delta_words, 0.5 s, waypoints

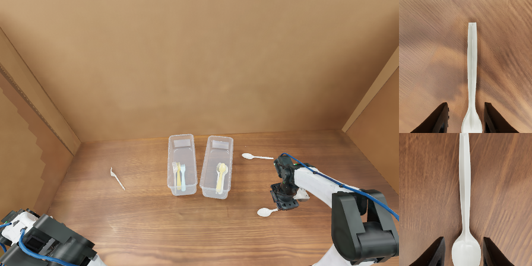R 299 785 351, 0 100 1, 21 1 -98, 31. L -525 777 200, -5 100 2, 67 2 74, 29. Camera 843, -3 71 71, 100 4 0

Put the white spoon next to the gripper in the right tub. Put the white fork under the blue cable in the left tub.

R down 41 near 4 tipnear 2 ccw 1 open 1 L right 14 down 50 near 6 tipnear 2 ccw 1 tipright 3 open 1
